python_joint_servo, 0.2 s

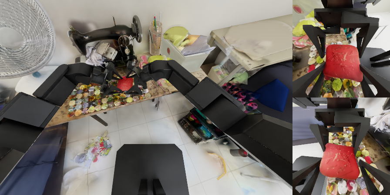R joints -41 7 47 -69 -40 57 40, 529 118 93, -9 85 -52, 100 10 0, 99. L joints 31 -38 -31 80 51 -67 -44, 524 153 94, 8 -79 -61, -100 -9 -1, 76. Torso joints 66. Base. Camera 217 24 500, 50 0 -87, 0 -100 0
right.servo_j([-0.711, 0.127, 0.813, -1.197, -0.695, 0.988, 0.693])
right.gripper.move(0.099)
left.servo_j([0.536, -0.659, -0.546, 1.403, 0.895, -1.169, -0.765])
left.gripper.move(0.076)
torso.move(0.066)
base.move(0.000, 0.000, 0.000)

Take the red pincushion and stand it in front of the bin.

right.gripper.move(0.097)
left.gripper.move(0.062)
